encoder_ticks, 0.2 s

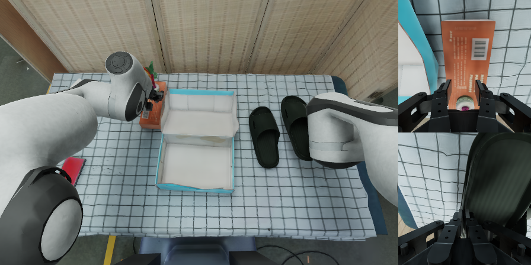R joints -41 14 25 -137 67 180 46, 529 -465 135, 50 -5 -87, -5 99 -9, 2. L joints -3 32 -5 -109 7 155 128, 685 155 107, 25 -2 -97, 10 100 0, 36. Camera 230 -35 861, 38 0 -93, -2 -100 -1
1586,2212,2332,485,2810,4096,2568,2,2014,2413,1991,810,2130,3814,3499,36

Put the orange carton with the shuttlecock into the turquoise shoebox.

1586,2255,2312,527,2893,4090,2459,0,2014,2413,1991,810,2130,3814,3499,36
